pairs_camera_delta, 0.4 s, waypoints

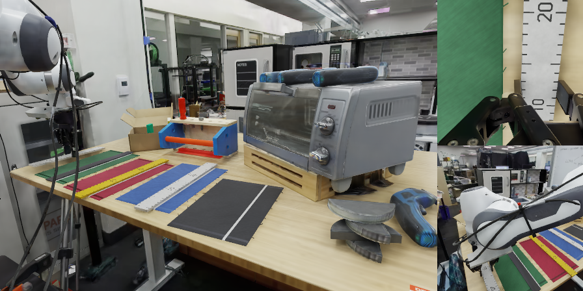R -544 29 1028, 3 97 23, -84 -10 53, 40. Camera 305, -5 -96 -28

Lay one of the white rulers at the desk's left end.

position x=-14 y=-1 z=+11 rotation rx=+2.5 ry=+1.3 rz=-1.3 grip=-40
